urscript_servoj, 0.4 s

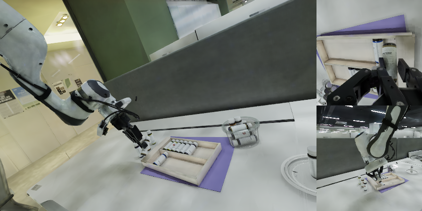R joints 31 32 -11 -117 -26 138 62, 544 126 93, 1 -42 -91, 35 85 -39, 23. Camera 160 -340 374, 75 61 -24, 51 -78 -38
servoj([0.5453, 0.5648, -0.1926, -2.0342, -0.4619, 2.4076, 1.0759])
rq_move(187)

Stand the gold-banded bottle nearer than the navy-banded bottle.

servoj([0.9617, 0.6817, -0.3914, -1.9687, -0.6612, 2.2546, 1.9961])
rq_move(255)
